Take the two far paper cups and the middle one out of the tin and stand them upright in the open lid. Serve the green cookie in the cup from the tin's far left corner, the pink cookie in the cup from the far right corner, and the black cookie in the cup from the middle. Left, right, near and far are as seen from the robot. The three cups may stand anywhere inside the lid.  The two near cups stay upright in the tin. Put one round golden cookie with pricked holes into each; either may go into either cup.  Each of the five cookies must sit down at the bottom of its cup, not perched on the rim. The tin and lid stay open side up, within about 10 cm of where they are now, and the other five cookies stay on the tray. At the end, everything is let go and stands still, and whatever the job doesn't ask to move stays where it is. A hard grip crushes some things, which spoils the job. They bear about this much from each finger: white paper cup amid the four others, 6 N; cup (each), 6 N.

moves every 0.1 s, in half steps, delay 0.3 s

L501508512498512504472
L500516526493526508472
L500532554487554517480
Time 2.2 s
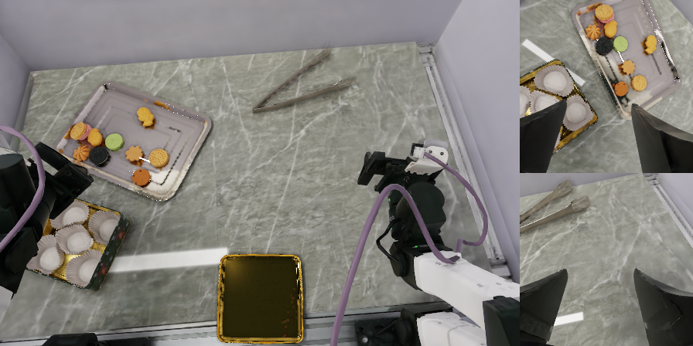C567 R564664335508519598599506490083 L404645313466560572576473559080

L501544578484576525500
L505546599484598531500
L508534613488612533500
L509516627494620536500
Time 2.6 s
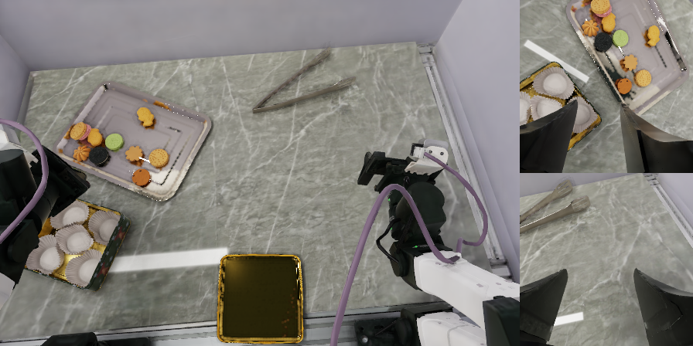C567 R564664335508519598599506490083 L404653316475566570585481548056

L509510633498624536500
L509516627496626536500
L508528615492626534500
L507538603486626533500
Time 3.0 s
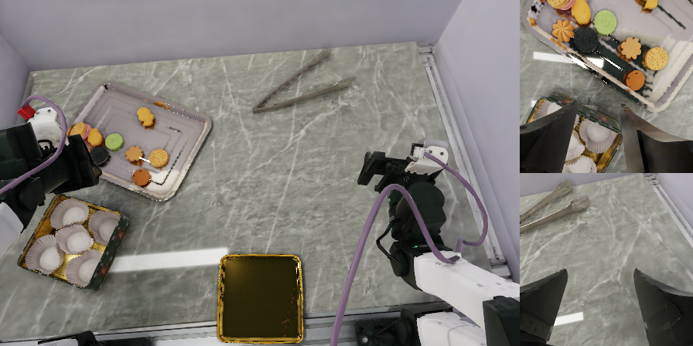C567 R564664335508519598599506490083 L404664334504576565600499495056

L506544593480624533500
L507544575478616531500
L512544559478608527500
L514534531479588521500
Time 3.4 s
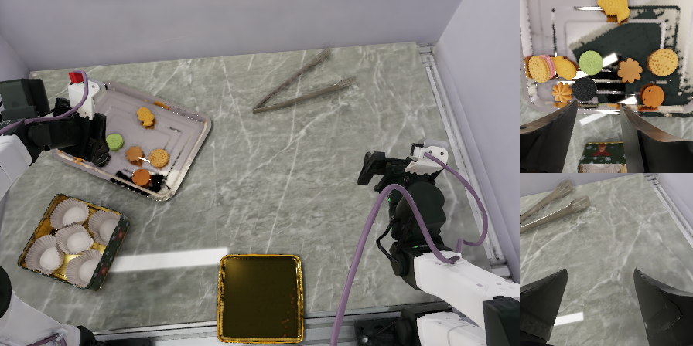C567 R564664335508519598599506490083 L403672353524583550581512442056

L519526515479572515500
L520512493483548507500
L517502483488530501500
L514496477490516497500
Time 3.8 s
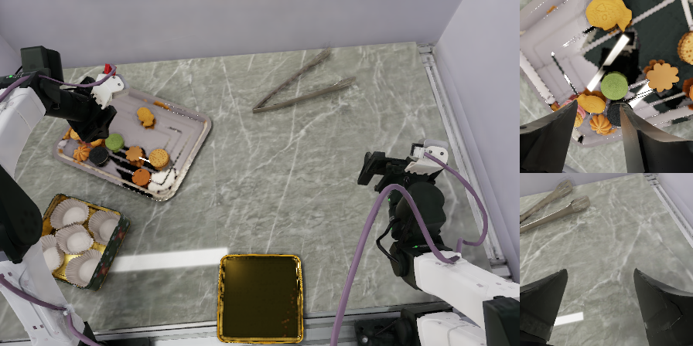C567 R564664335508519598599506490083 L402678363529590533550515415056

L511492487494510496500
L511490493496506496500
L510490497498506496500
L510492499
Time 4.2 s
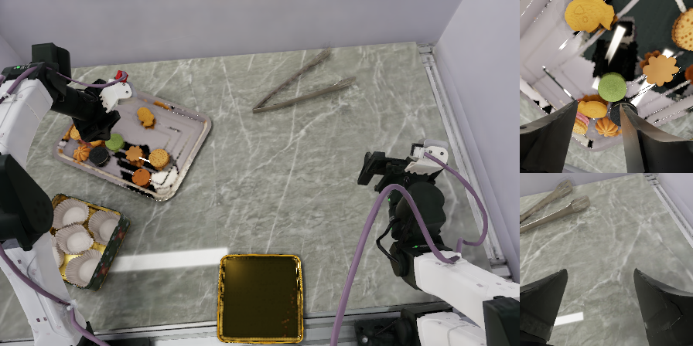C567 R564664335508519598599506490083 L402679361530591527543512411056

L510498499
L508502499
L504504498
L502504500
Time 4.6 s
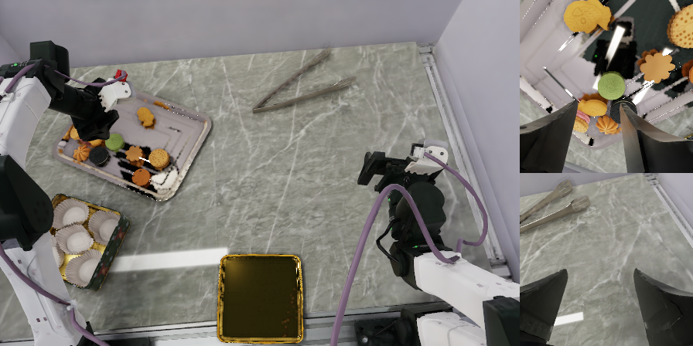C567 R564664335508519598599506490083 L403678361532591526541512410056

hold
hold
hold
hold
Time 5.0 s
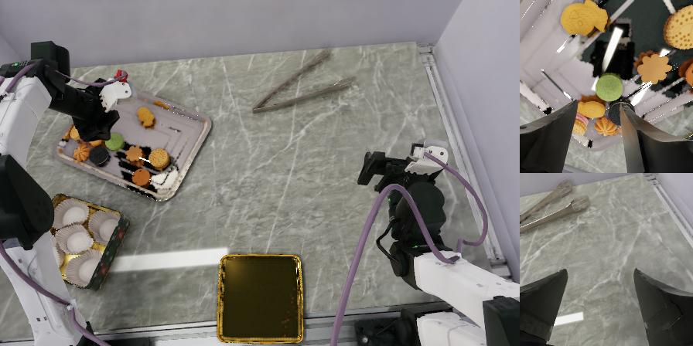C567 R564664335508519598599506490083 L403678361533591525541510409056

L500510500
L500520498496498500500
L498536494492498499500
L499550492488498499500
L499552490488498499500
L499546492490498499500
L498532494492498499500
L498526494
L498522496496498500500
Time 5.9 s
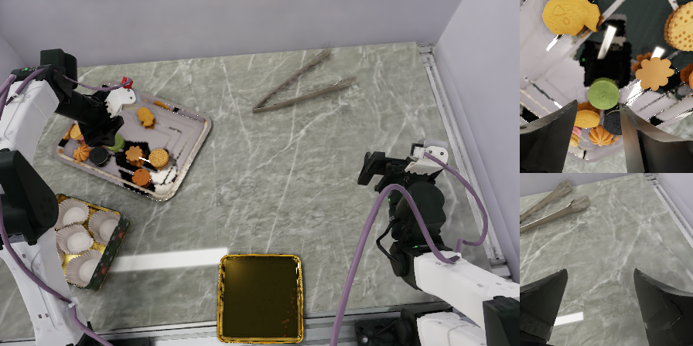C567 R564664335508519598599506490083 L404687359534592519541504409056

L498518498
L498518498496498500500
L498518498
L498516498
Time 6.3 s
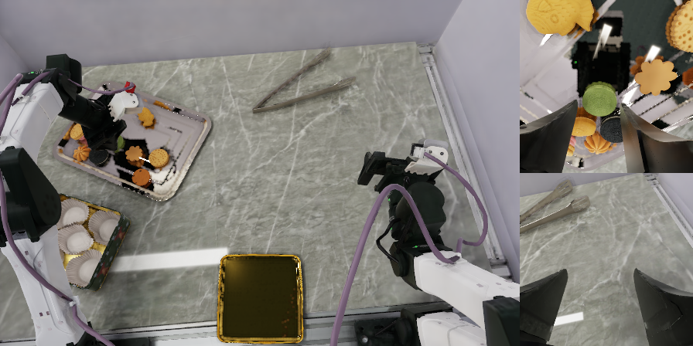C567 R564664335508519598599506490083 L404689359534592517541502409056

L498508500
L498500502
L498500502
L498500502
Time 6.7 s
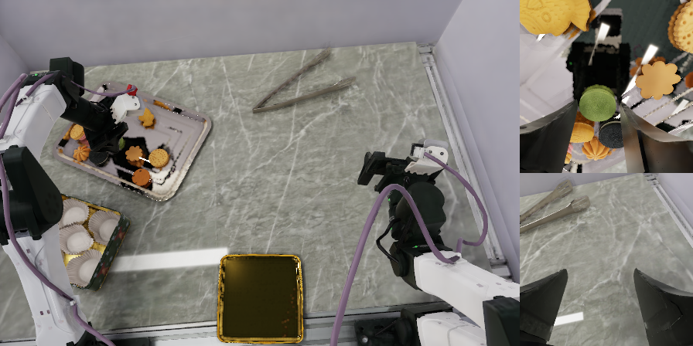C567 R564664335508519598599506490083 L404691358534593516541500409056

hold
L498500500500500500460
L498500500500500500460
L498500500500500500460
L498500500500500500460
L498500500500500500460
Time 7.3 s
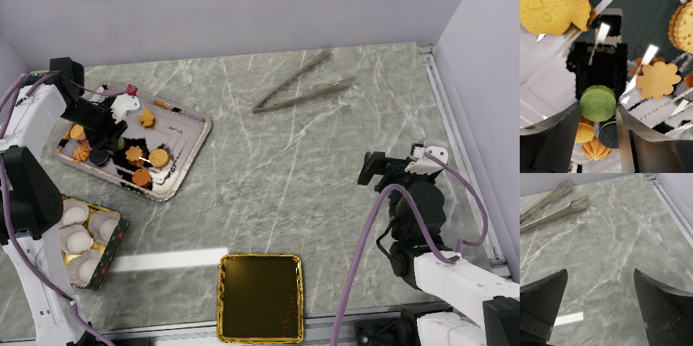C567 R564664335508519598599506490083 L404691358534593516541500409043

L498500500500500500460
L498480496504500500490
L498462494506500502490
L501430492514500503490
L501400492520500503490
L498368494528498504490
L496348502534498506490
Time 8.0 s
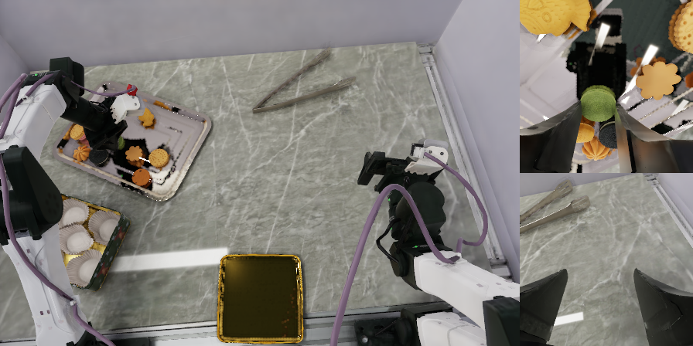C567 R564664335508519598599506490083 L404691358534593516541500409043

L491350485536486504490
L486362467536476502490
L471392426534450498490
L454410403538428495490
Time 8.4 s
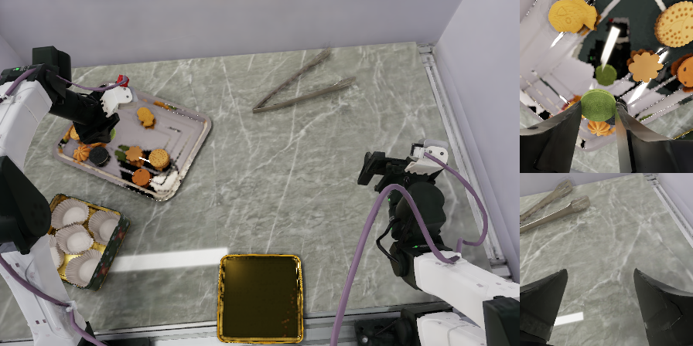C567 R564664335508519598599506490083 L404672357532590530543515411043

L434438381541406493490
L422454382543392491490
L419478390545388491490
L419498394543386489490
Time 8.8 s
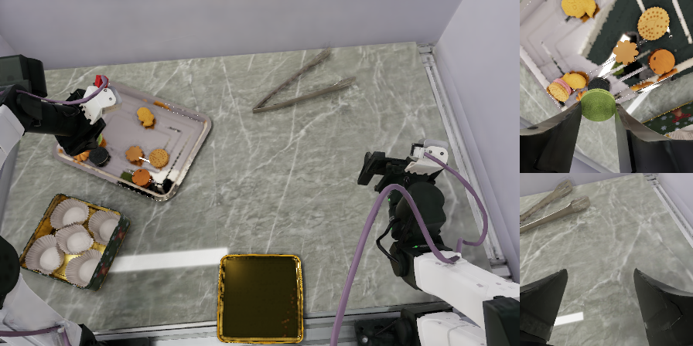C567 R564664335508519598599506490083 L402663340526586545563520425043

L428522415539400491490
L434536433534414494490
L448536464528436498490
L457532481524452500490
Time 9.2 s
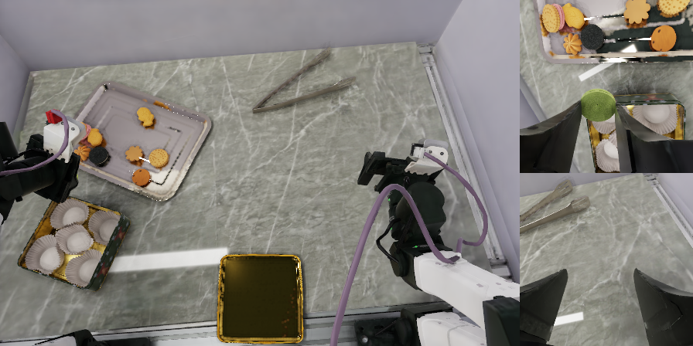C567 R564664335508519598599506490083 L393665318502577563592523469043

L466508500522470503490
L471490508520480507490
L477480510515486509490
L479480509513490509490
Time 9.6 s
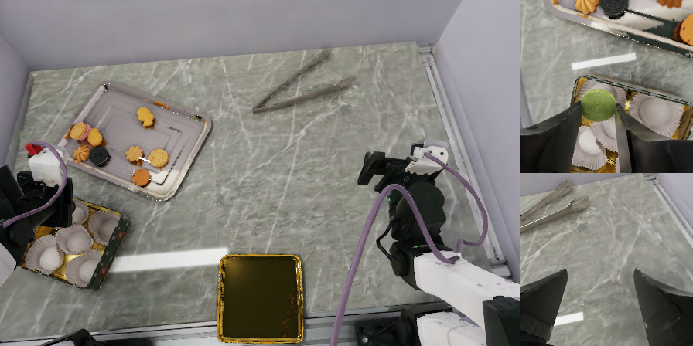C567 R564664335508519598599506490083 L390674311489574566598520494043

L484486503510492507490
L484486503510492507490
L486490501508494507490
L490494499504494504490
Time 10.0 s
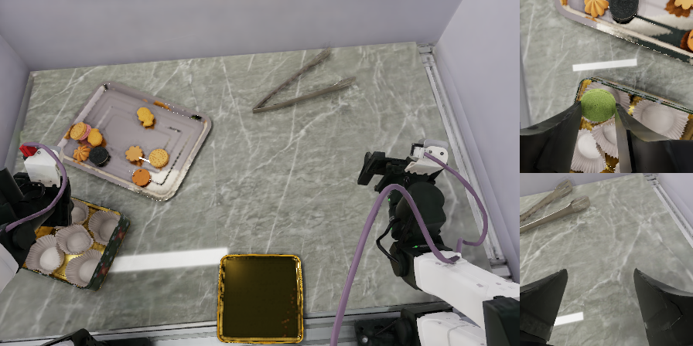C567 R564664335508519598599506490083 L388673313486571569598521497043

L494500498
hold
hold
hold
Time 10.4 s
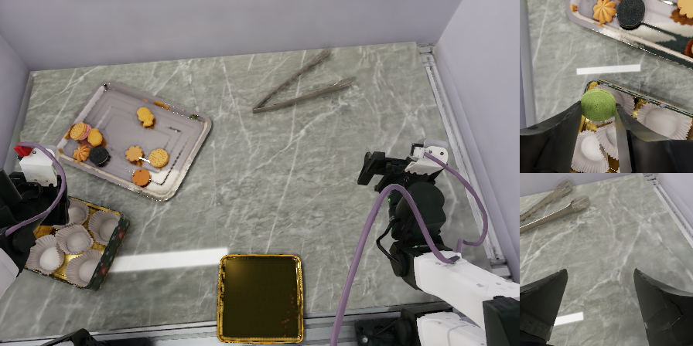C567 R564664335508519598599506490083 L387671313483569571597524501043

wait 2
L500516496494500498490
L498530494490500495490
L499546490484500493490
L501560488480500493490
L503558488480500493490
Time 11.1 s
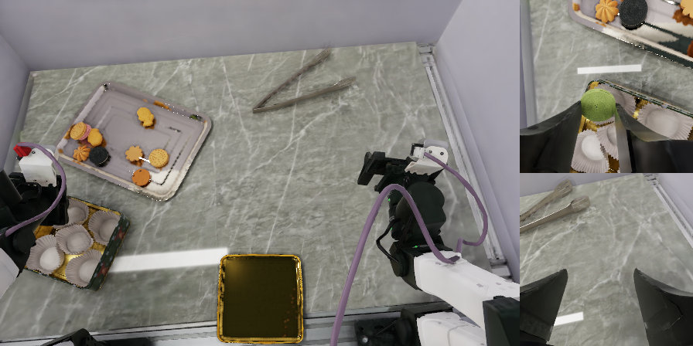C567 R564664335508519598599506490083 L386672313482569570597524502043

L505548490484502493490
L504536494488502495490
L504532494488502495490
L504530494490502495490
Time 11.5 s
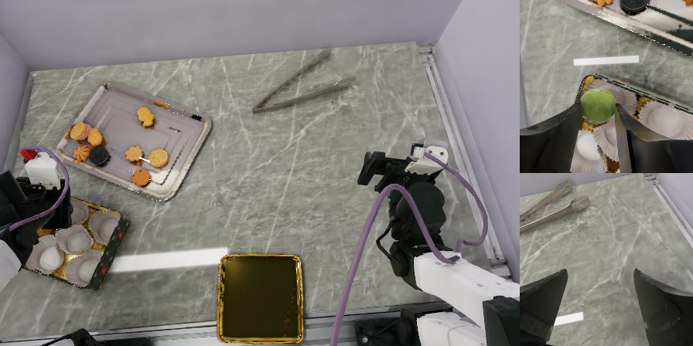C567 R564664335508519598599506490083 L386678311484575564598521501043

L504532494488502495490
L504530496488502495490
L502532498488502495490
L502530502488502495490
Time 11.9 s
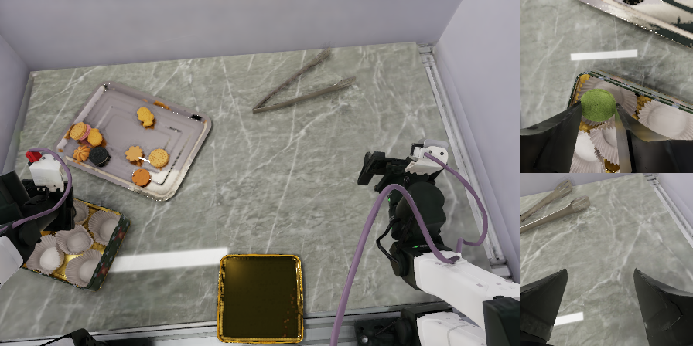C567 R564664335508519598599506490083 L386681310485577561598519500043

L500526504490502495490
L497516508494502498490
L497506510
L497498512
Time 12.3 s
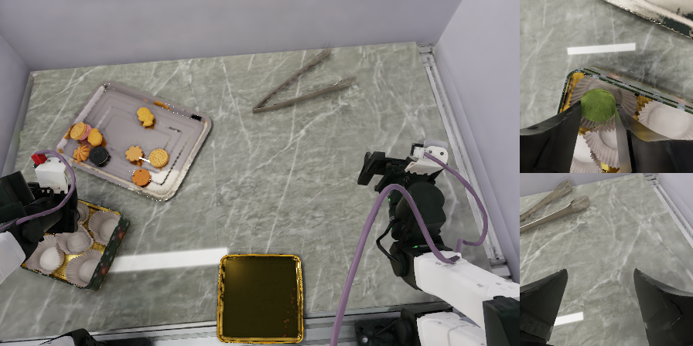C567 R564664335508519598599506490083 L387686309487581557599517499043

L497498514
L497498512
L497498512
L497498512
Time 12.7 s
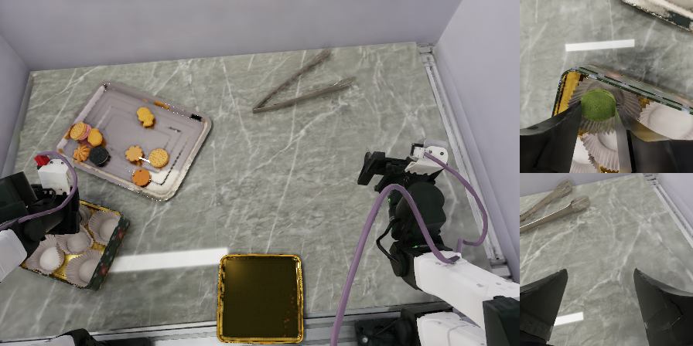C567 R564664335508519598599506490083 L387687309487582556599517499043

L497494512
L497492510
L500494506
hold
hold
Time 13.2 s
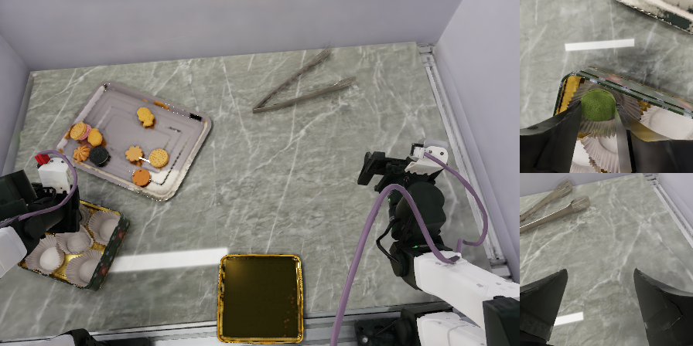C567 R564664335508519598599506490083 L386687310487582556599517499043

L502502498
L502502498
hold
L502502498
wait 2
L502502498
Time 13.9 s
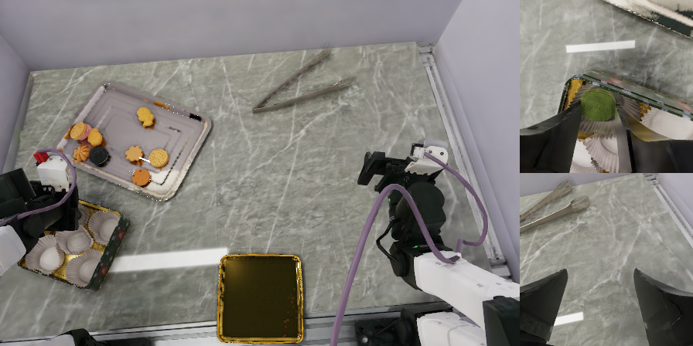C567 R564664335508519598599506490083 L386687311487581557599517498043

hold
L502502498498500500514
L502502498498500500506
L502488494504500502506
L503476492508498503500
L503452492518498507500
L505432490525500510500
L505408490533498514500
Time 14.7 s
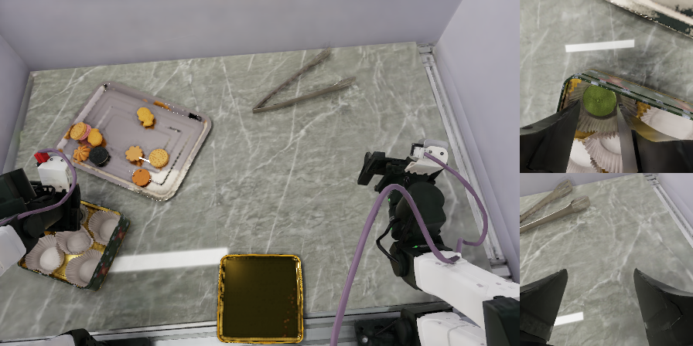C567 R564664335508519598599506490083 L386686310487582556599517498049

L507396490537498515500
L511416519524486504500
L513442545509474491500
L516492583488458475506
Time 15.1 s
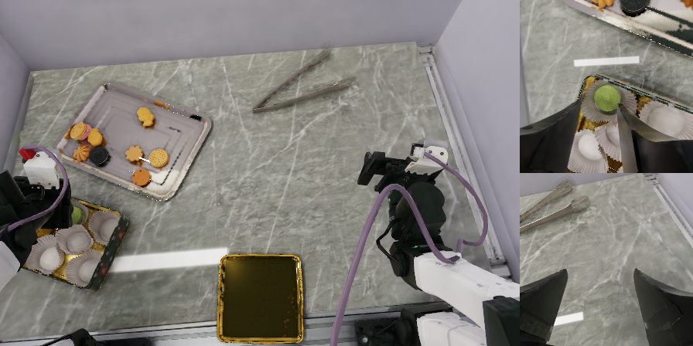C567 R564664335508519598599506490083 L386671312482569570597524502049

L515516609480446467506
L512542623477434460505
L512560621473426456500
L511560609475426460500
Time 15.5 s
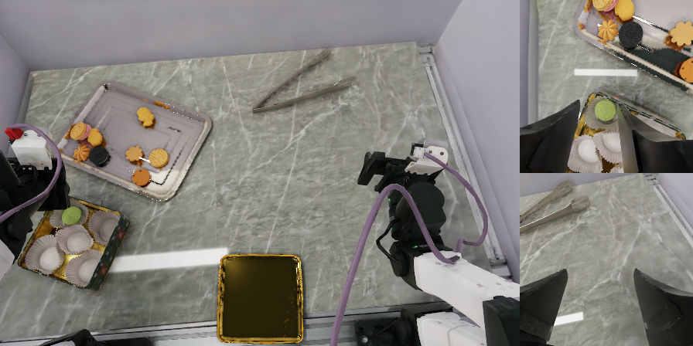C567 R564664335508519598599506490083 L389665324480570569598517512054

L512554595476430462500
L512540563480442471500
L511530541482454477500
L507518511487468487500
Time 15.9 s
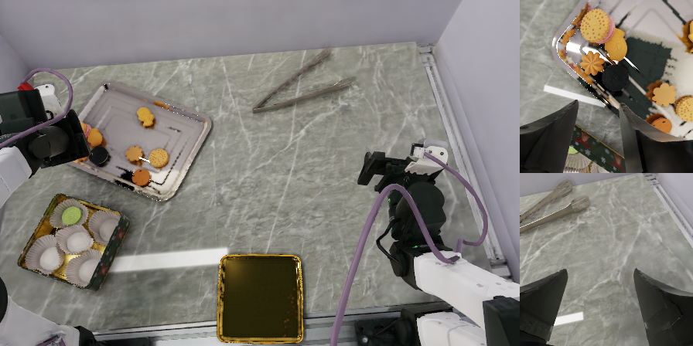C567 R564664335508519598599506490083 L391675349478583551591499541054

L507510492488478493500
L503506484492486499500
L501502488494490502500
L498500494498492504500
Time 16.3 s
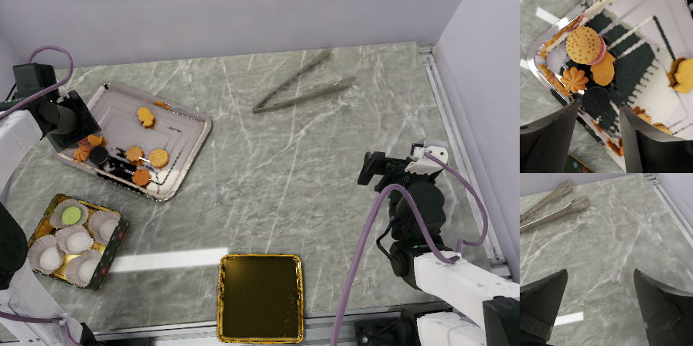C567 R564664335508519598599506490083 L392677354479587544585494553054

L498498496498494504500
L498500498500496504500
hold
hold
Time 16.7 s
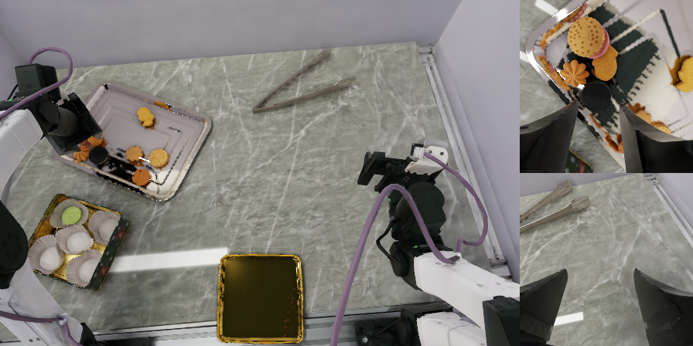C567 R564664335508519598599506490083 L392678352478588541583495555054

hold
hold
hold
hold
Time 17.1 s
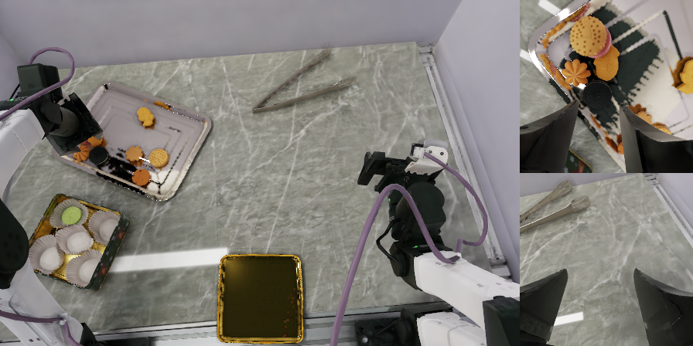C567 R564664335508519598599506490083 L392678352476588541582496556054

L502510498498500500500
L504520496496500500500
L504536494492500497500
L505550492488502497500
L503560488486500497500
L503558488486500497500
L503546490488500497500
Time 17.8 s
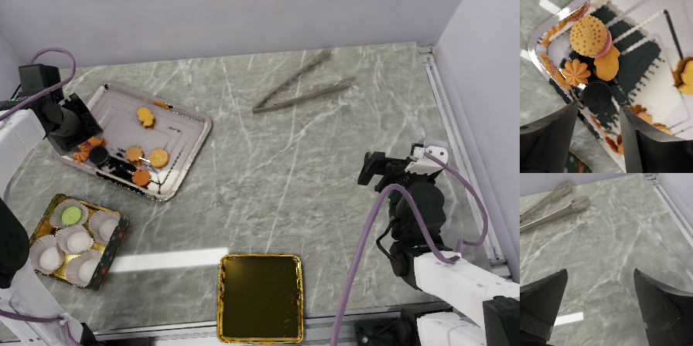C567 R564664335508519598599506490083 L392681352477589538582497556054

L503538492490500497500
L502530494492500497500
L502524494
L502518496
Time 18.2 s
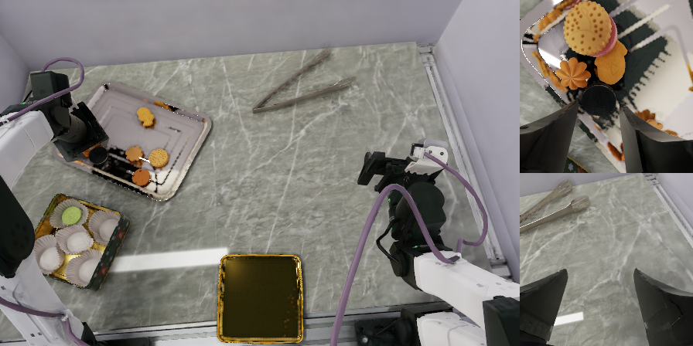C567 R564664335508519598599506490083 L392687351478591534582499557054

L502516498
L502516498
L502516498
L502516496
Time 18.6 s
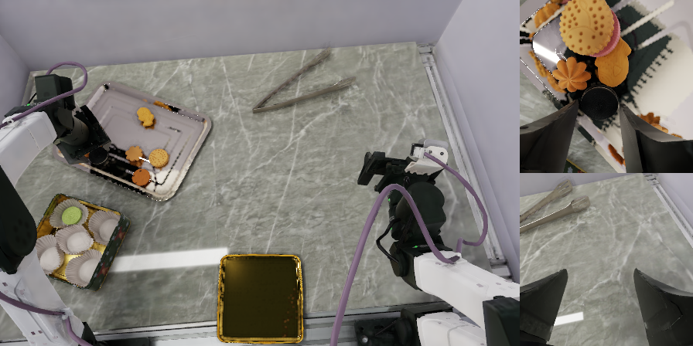C567 R564664335508519598599506490083 L392689350478592532582500557054

L502516496
L502514496
L502510496
L502506496
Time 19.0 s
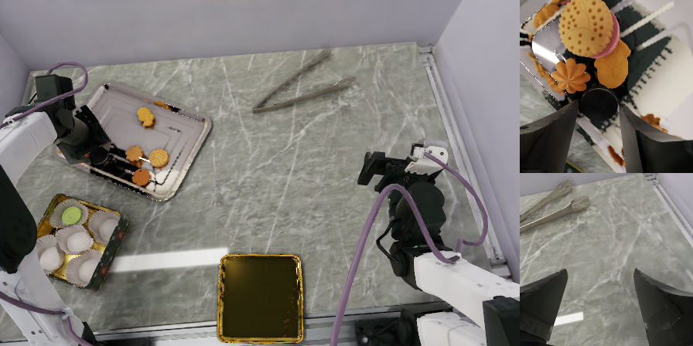C567 R564664335508519598599506490083 L392689350478592532582500557054

L502504496
L502502496
L502502496
L502502496
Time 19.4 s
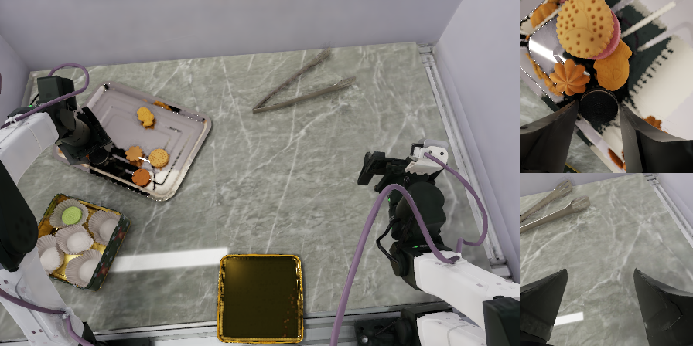C567 R564664335508519598599506490083 L392691350478592532582500557054

L502502496
hold
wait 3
L500498500498502500460
L500498500498502500460
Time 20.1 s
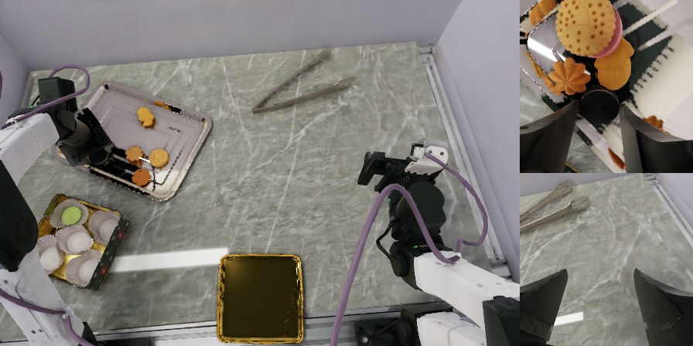C567 R564664335508519598599506490083 L392691350478592531582500557054

L500498500500502500460
L500498500500502500460
L500498500500500500460
L500476498504500502490
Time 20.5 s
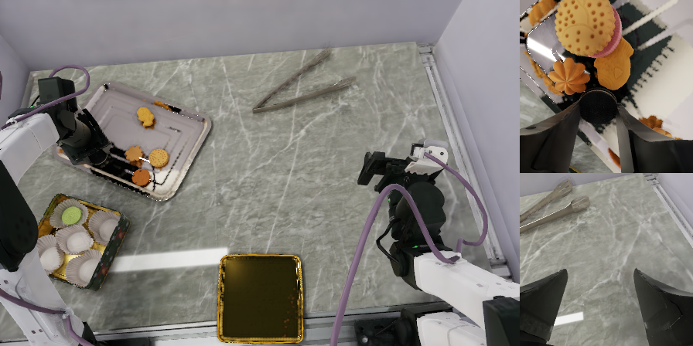C567 R564664335508519598599506490083 L393691350478592531582500557045

L500454494508500503490
L501416490516502505490
L499380484524504506490
L498352464531520510490
L496342446535534514490
L495382401523558518490
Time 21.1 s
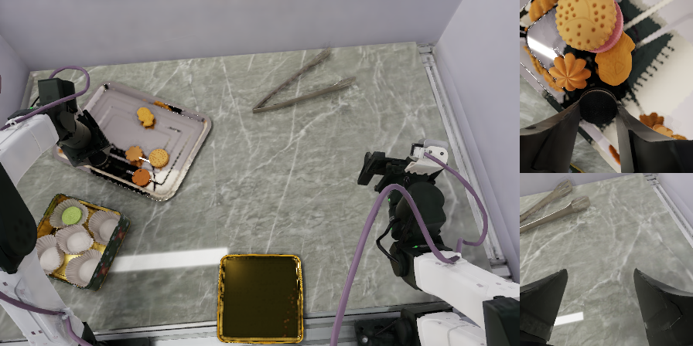C567 R564664335508519598599506490083 L393685347478591534583499556045

L493420373514578523490
L488462351504592526490
L487484339500600528490
L491496359500598528490
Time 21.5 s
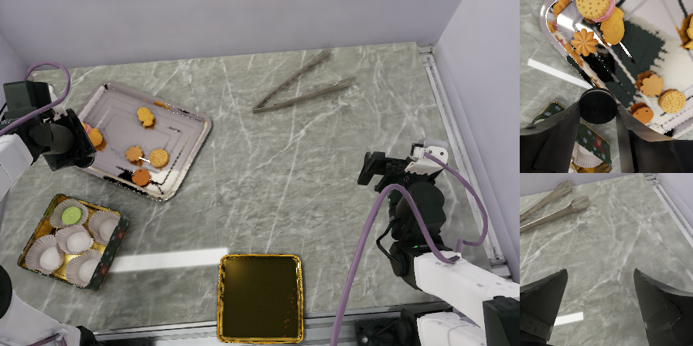C567 R564664335508519598599506490083 L395669330483587547594500533045

L495504373500594526490
L500514406501576522490
L501524428499562516490
L503516462499542510490
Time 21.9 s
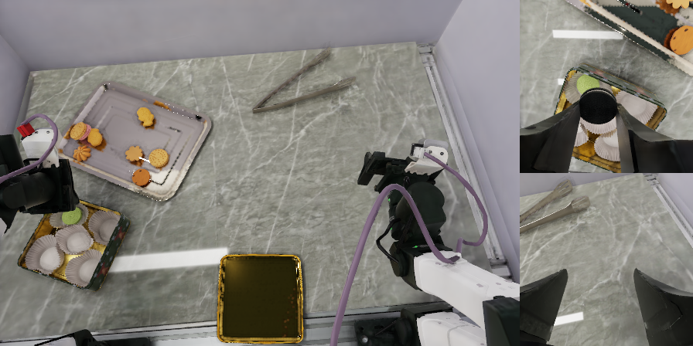C567 R564664335508519598599506490083 L393669306493586550599512492045

L503508484502526504490
L502498498504516502490
L502496500504508500490
L500496498504506500490
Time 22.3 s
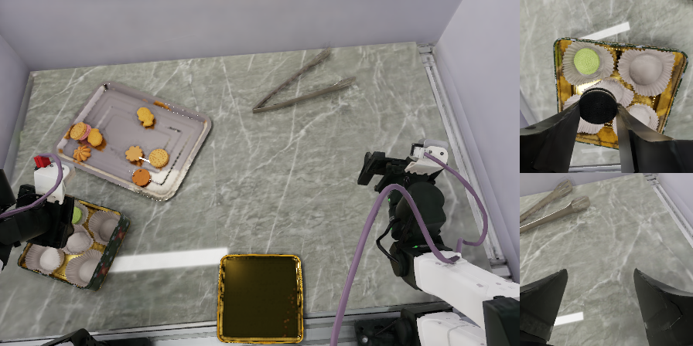C567 R564664335508519598599506490083 L393672299499587549595516473045

L500496498
L500496498
hold
hold
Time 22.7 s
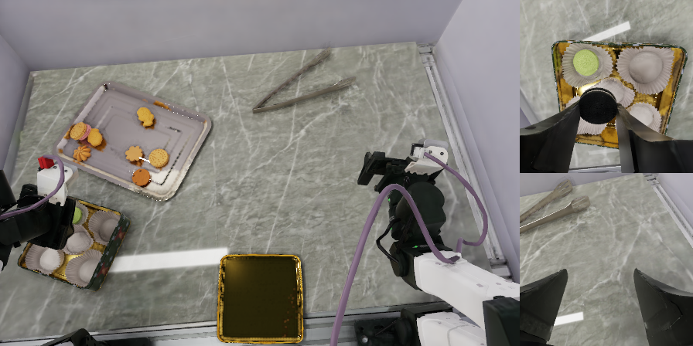C567 R564664335508519598599506490083 L393672299500587549594517470045

hold
hold
hold
hold
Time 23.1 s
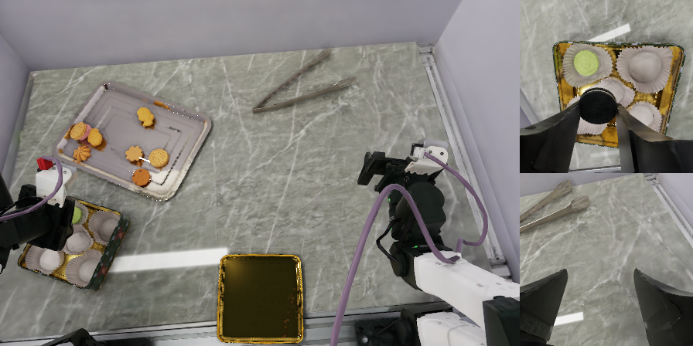C567 R564664335508519598599506490083 L393671299501586551594517470045

L502514498494498498490
L504528494488500495490
L507544490482500493490
L509556489477500490490
L509552489479500491490
L507540492482500493490
L507530492486500495490
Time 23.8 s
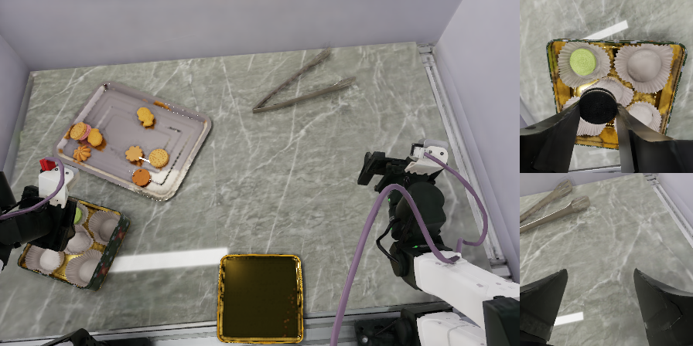C567 R564664335508519598599506490083 L394676298503589545594513469045

L506528494488500495490
L506528494488500495490
L505530492486500495490
L502530494486498495490
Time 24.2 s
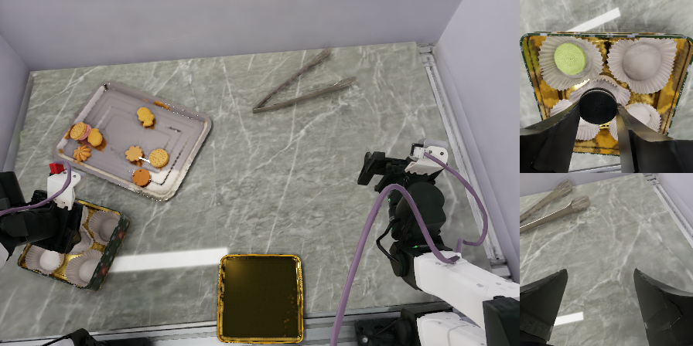C567 R564664335508519598599506490083 L394680296505592539594508468045

L498530496486498495490
L496528500488498495490
L492524503488496495490
L491514507494496498490
